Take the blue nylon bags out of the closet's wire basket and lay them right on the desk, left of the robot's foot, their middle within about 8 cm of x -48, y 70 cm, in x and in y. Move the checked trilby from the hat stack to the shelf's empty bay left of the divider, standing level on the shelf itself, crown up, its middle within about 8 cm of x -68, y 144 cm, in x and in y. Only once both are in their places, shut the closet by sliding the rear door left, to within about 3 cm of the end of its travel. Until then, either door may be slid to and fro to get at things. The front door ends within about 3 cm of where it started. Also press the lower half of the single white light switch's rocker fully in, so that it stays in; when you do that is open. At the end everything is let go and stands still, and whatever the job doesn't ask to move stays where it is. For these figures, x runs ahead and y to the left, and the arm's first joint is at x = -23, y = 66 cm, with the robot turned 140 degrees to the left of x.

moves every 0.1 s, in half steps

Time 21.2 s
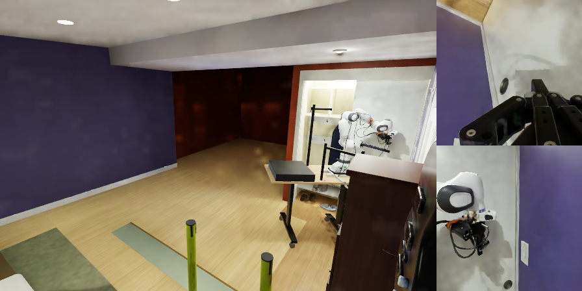C515 R999678900531594514513481597000e876585892

R580520448506516468500
R581520447505516466500
R575518449505516469500
R578520452506520468500
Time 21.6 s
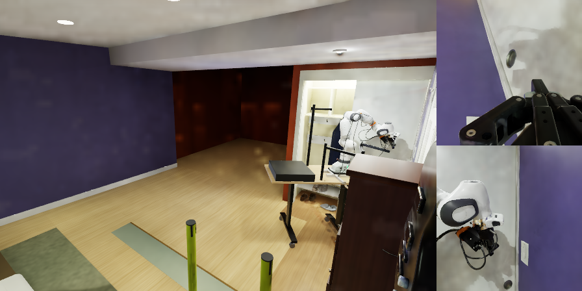C515 R999681893545588513517477596000e881585892

R582522454508522466500
R569520466505518472500
R570524467505522472500
R570518473506522471500
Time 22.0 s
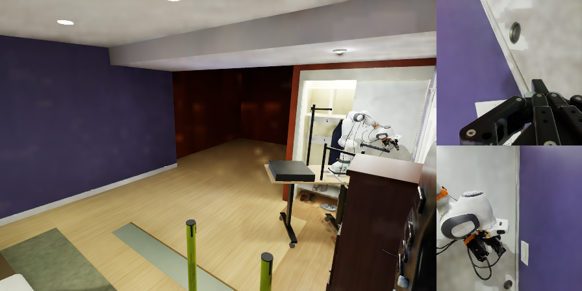C515 R999684886561578510525469592000e891585891

R561514478506520476500
R549508483502514485500
R551502482501512486500
R549500483501512486500
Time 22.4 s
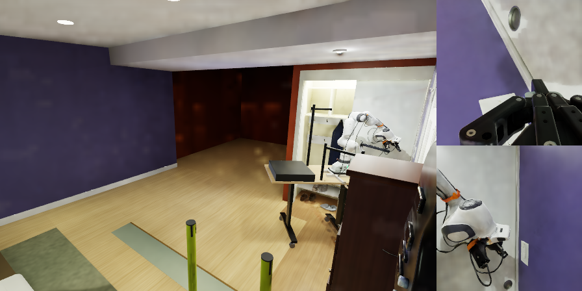C515 R999687884568573507529463588000e898587893

R552500480501514483500
R549502483500514484500
R553504482500516484500
R548502484498512489500
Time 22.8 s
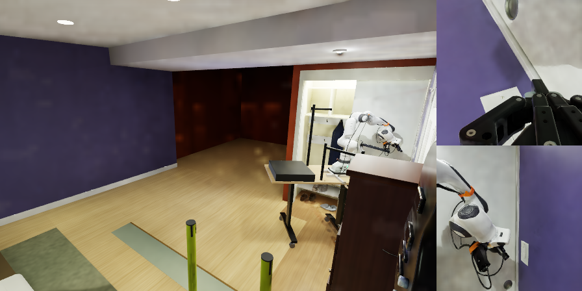C515 R999688883574567505532459585000e904588895

R551502482497512487500
R548502482497512487500
R546502483499514487500
R544500483498512489500
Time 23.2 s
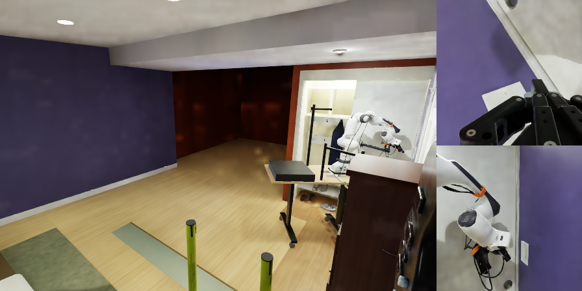C515 R999689881578563501535456582000e910590896

R543498486498510489500
R540498488498508489500
R539498490499508490500
R535498491499508490500
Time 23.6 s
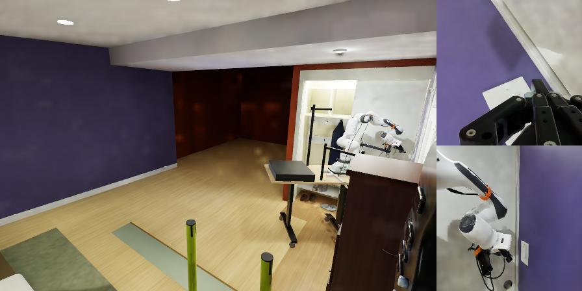C515 R999690879580559497537453580000e913591897

R529498493499506493500
R523496496
R519494497
R517492498
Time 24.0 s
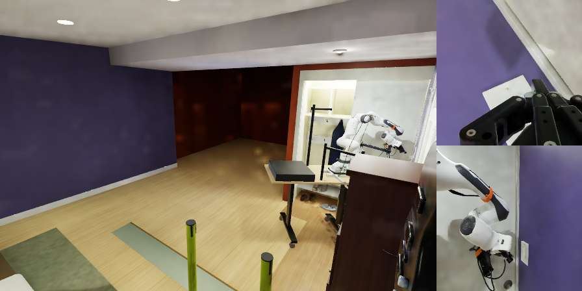C515 R999690879581558496538453580000e914592897

R514492498
R511494498
R507498499
hold
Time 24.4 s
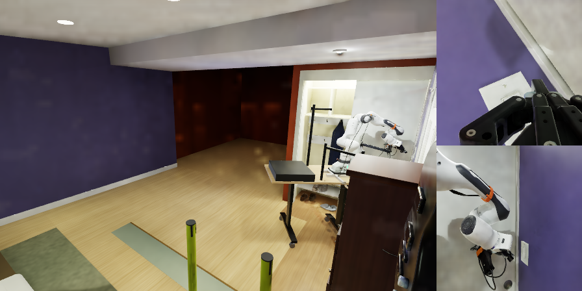C515 R999689879582557495537453580000e915592898

hold
hold
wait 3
R516506485
R533510471499498501500
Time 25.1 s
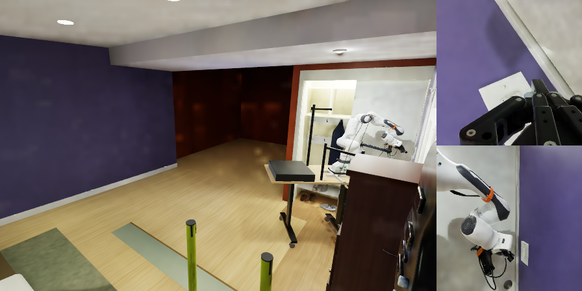C515 R999689878582557495537453580000e916592898

R533512471
R539512468
R540512473
R534508478
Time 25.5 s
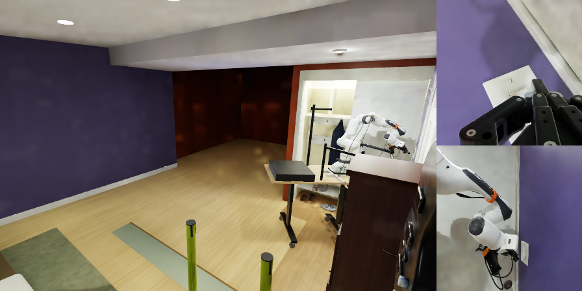C515 R999690874582557495537454581000e920594898

R531504481
R528504483
R525502486
R522502489
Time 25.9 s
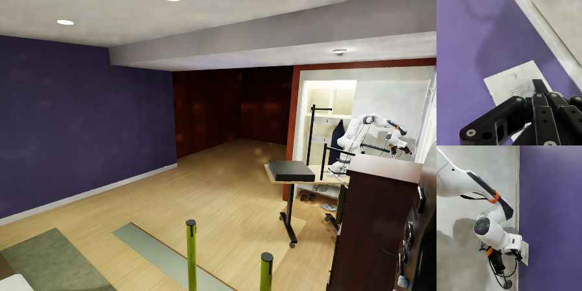C515 R999691871582557495537455581000e923596898

R520502490
R520502490
R519502488
R519502488
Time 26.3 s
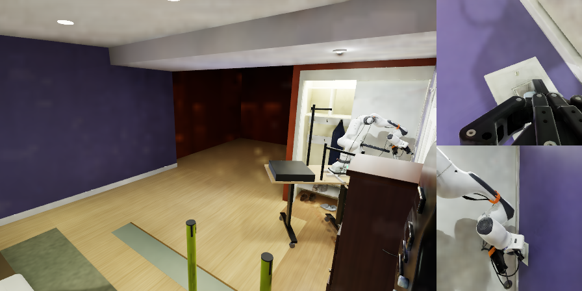C515 R999691870582557495537455581000e924597898

R518502490
R518500490
R516500491
R515500492
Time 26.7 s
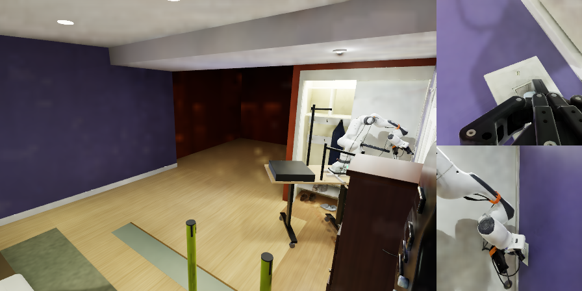C515 R999691869582558495537454581000e925597898

R513500491
R513500491
R513500491
R513500491
